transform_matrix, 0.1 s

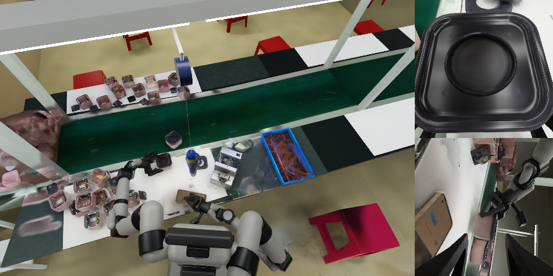R 254 99 92, 33 93 -18, 0 19 98, 39. L 463 292 42, 29 -72 -63, -93 -37 0, 83. Camera -82 -20 1304, 51 3 -86, 8 -100 2
right matrix: -0.943 0.003 0.333 0.254 0.327 0.193 0.925 0.099 -0.061 0.981 -0.183 0.092; gripper: 0.039
left matrix: 0.235 -0.929 0.286 0.463 -0.587 -0.370 -0.720 0.292 0.774 0.001 -0.633 0.042; gripper: 0.083

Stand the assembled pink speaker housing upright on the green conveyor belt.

right matrix: -0.943 0.004 0.333 0.254 0.327 0.193 0.925 0.098 -0.061 0.981 -0.183 0.092; gripper: 0.040
left matrix: 0.242 -0.927 0.286 0.464 -0.583 -0.374 -0.721 0.294 0.776 0.008 -0.631 0.045; gripper: 0.073
